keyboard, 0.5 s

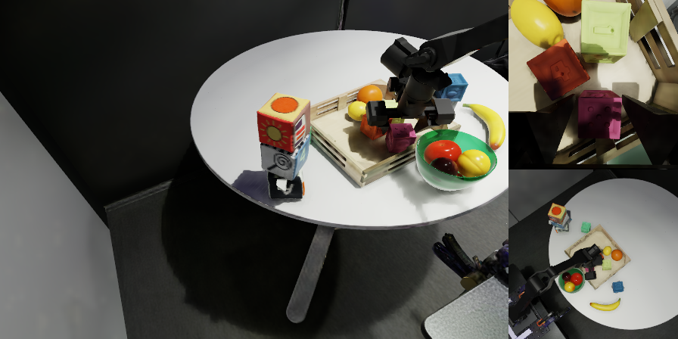R 322 530 617, 2 97 26, 100 0 -9, 72. Camera 572, -7 72 69, 100 10 0

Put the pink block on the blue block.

> w1 x34
